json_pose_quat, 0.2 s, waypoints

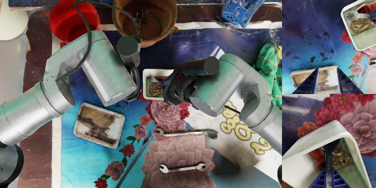R 406 -128 45, 12 21 -97, -86 51 0, 9. L 390 0 111, 0 -10 -99, -48 -87 9, 31. Camera 302 -20 848, 10 -4 -99, -8 -100 4
{"right": {"position": [0.406, -0.128, 0.045], "rotation": [0.108, -0.492, 0.862, 0.062], "gripper": 0.009}, "left": {"position": [0.390, 0.000, 0.111], "rotation": [0.050, 0.967, -0.248, 0.013], "gripper": 0.031}}

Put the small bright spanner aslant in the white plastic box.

{"right": {"position": [0.405, -0.128, 0.042], "rotation": [0.104, -0.495, 0.861, 0.059], "gripper": 0.000}, "left": {"position": [0.389, 0.000, 0.111], "rotation": [0.050, 0.968, -0.247, 0.013], "gripper": 0.034}}
